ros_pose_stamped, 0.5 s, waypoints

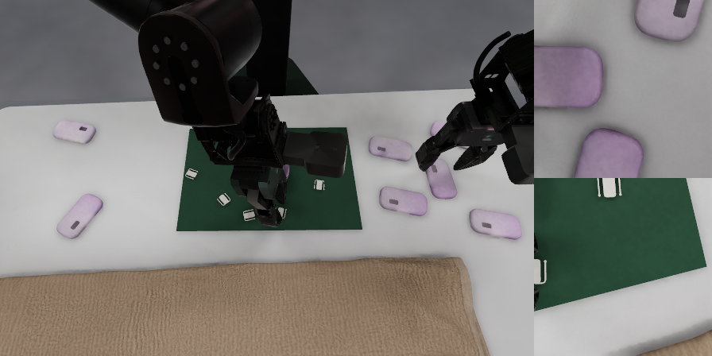R 496 4 21, 6 24 -97, 96 -27 0, 29. L 417 326 12, 0 0 -100, 0 -100 0, 60. Camera 715 -23 559, -47 1 -88, 4 100 -1
right_pose: {position: {x: 0.4957, y: 0.0044, z: 0.0214}, orientation: {x: -0.789, y: -0.601, z: -0.098, w: 0.076}}
right_gripper: {position: 0.0290}
left_pose: {position: {x: 0.4166, y: 0.3265, z: 0.0124}, orientation: {x: -1.000, y: 0.001, z: -0.001, w: 0.000}}
left_gripper: {position: 0.0597}

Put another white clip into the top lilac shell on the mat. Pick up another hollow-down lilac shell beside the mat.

right_pose: {position: {x: 0.4965, y: 0.0046, z: 0.0170}, orientation: {x: -0.789, y: -0.602, z: -0.097, w: 0.076}}
right_gripper: {position: 0.0142}
left_pose: {position: {x: 0.4165, y: 0.3270, z: 0.0084}, orientation: {x: -1.000, y: 0.004, z: -0.001, w: 0.000}}
left_gripper: {position: 0.0389}
